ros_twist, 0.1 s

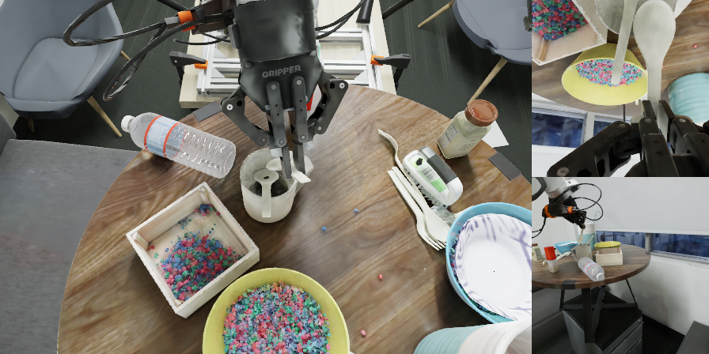R 537 -24 195, 62 16 -76, -27 96 -1, 11. Camera 727 -50 535, -45 -1 -89, -2 100 0

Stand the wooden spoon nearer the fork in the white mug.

twist: {linear: {x: 0.001, y: -0.020, z: 0.003}, angular: {x: 0.03, y: -0.06, z: -0.03}}
gripper: {position: 0.000}
